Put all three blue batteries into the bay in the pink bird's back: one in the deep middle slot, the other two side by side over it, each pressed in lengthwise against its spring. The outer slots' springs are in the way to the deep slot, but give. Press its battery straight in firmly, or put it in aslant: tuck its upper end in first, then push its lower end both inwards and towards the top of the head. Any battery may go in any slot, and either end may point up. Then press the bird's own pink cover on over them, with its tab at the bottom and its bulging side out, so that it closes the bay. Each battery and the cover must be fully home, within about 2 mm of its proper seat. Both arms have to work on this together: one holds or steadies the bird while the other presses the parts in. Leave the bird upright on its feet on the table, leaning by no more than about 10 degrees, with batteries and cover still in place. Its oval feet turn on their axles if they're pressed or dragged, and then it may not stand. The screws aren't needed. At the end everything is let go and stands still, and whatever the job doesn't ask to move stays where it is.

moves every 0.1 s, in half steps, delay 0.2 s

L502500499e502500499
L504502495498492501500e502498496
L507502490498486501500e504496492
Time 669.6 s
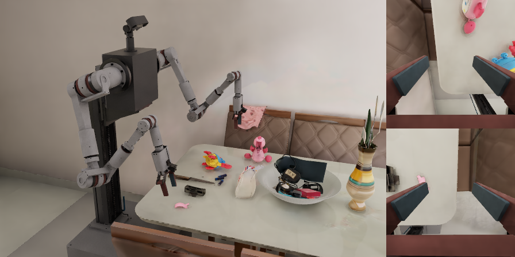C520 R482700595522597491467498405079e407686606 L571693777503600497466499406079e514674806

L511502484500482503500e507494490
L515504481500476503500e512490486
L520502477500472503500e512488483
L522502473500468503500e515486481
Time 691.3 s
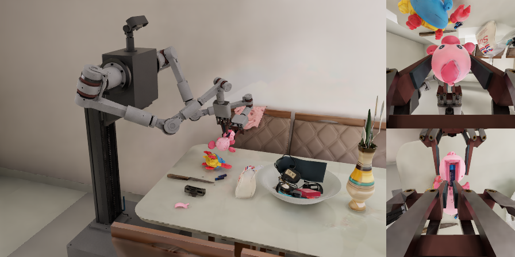C520 R549681728517594530588499452005e476647656 L553690733454529416588500452064e505674786

R505512506
R507520512
R508522514
R504514509
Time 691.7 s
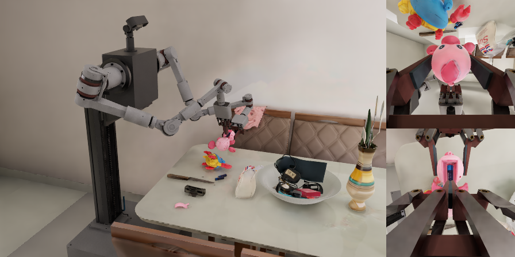C520 R550682728518593531588499452000e475648655 L553690733454529416588500452064e505674786

R504514509
R508520514e503496500
R504514512e505496496
R506510508
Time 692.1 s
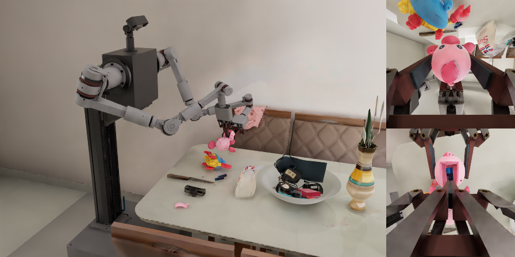C520 R551686731518593532588499452000e475648657 L553690733454529416588500452064e505674786

R508514514
R508512514
R506510511
R506506511
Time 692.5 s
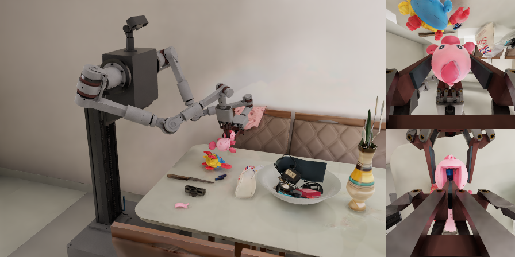C520 R553689734518593532588500452000e476647657 L553691733455529416588500453064e505674786

R506506511
R504504505
hold
R498490497
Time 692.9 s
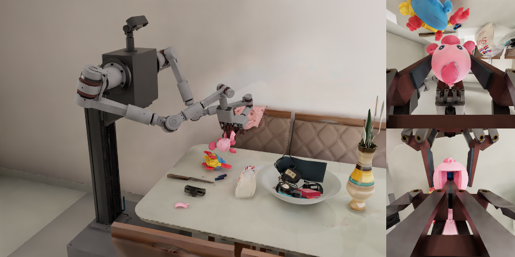C520 R554690735518593531588499452000e477645658 L553691734455530416588501453064e505674786

R497480492
R498482491
R497482492
R496476491
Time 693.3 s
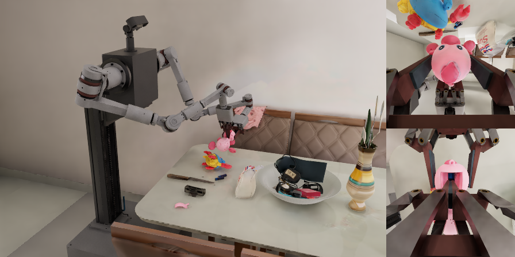C520 R553688735518593531588499453000e477645658 L553690733454529416588500452064e505674786

R497480492
R498482494
R496478491
R498480491
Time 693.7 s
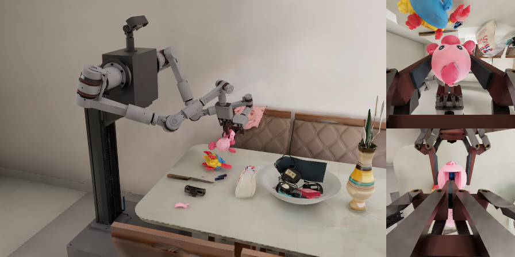C520 R552684734518593531588499453000e478644657 L553690733454529416588500452064e505674786

R498480491502500499527
R494478489502500499527
R496480491500500500521
R499490496
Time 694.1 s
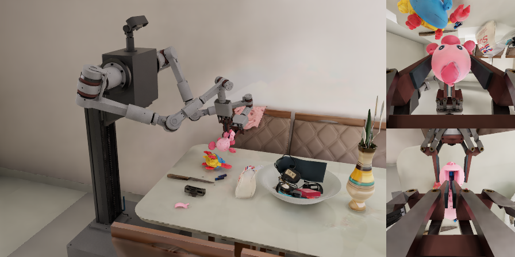C520 R551679732518593531588499453014e478644655 L553690733454529416588500452064e505674786

hold
hold
hold
R499500488502504499500e497508490
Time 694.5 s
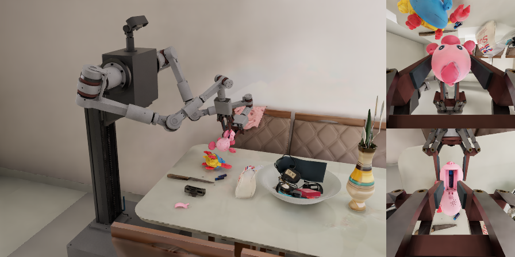C520 R551677731518593531588499453026e479644654 L553690733454529416588500452064e505674786

R492504460502512499500e489528469
R483514428502522499500e477548444
R472520408503528498500e465562428
R463524402502528499500e459564426
R460526418500524500500e460554438
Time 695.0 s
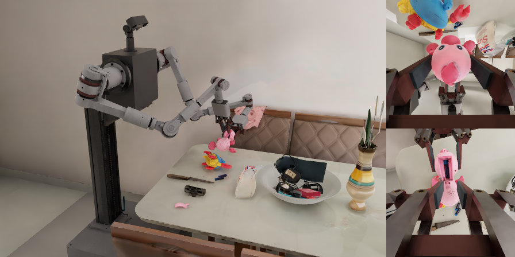C520 R548678720523592531582499442026e476650647 L553690733454529416588500452064e505674786

R473518448500514497500e471536459
R489508479e487516483
R498502494
hold
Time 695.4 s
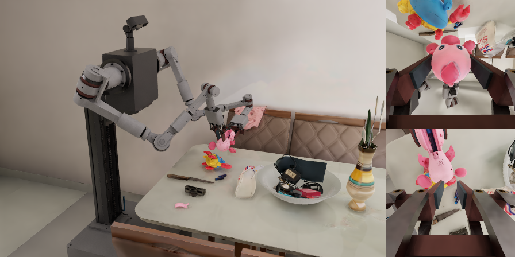C520 R541682705528592527572499431026e469659635 L553690733454529416588500452064e505674786

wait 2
R503524488500508500500e488512491
R503586458502528499500e453546465
R493650428503544498500e411578440
R467680414503548500500e383588429
